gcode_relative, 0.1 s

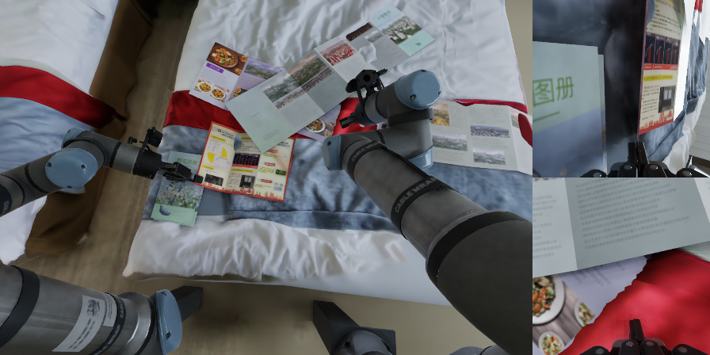R 664 -264 14, 30 17 -94, 50 -86 0, 0. L 428 179 27, -9 -85 -51, -2 -51 86, 4. Camera 251 -64 717, 28 6 -96, 10 -99 -3

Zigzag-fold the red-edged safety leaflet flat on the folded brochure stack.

T2 G91 G1 X0.0 Y0.0 Z0.0 A0.0 B0.0 C0.0 S0.0
